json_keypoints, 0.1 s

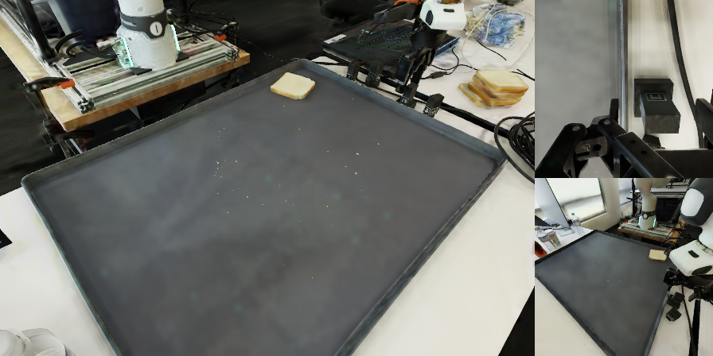R 593 396 49, -2 -1 -100, 0 100 -1, 71. Camera 893 -380 466, -50 48 -72, 67 74 3
{"arm": {"points": [595.1, 396.7, 168.8, 593.0, 350.7, 49.1, 593.0, 441.2, 48.5]}}

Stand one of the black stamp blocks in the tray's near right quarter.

{"arm": {"points": [602.4, 400.5, 160.5, 602.3, 354.9, 40.7, 602.2, 444.8, 40.3]}}
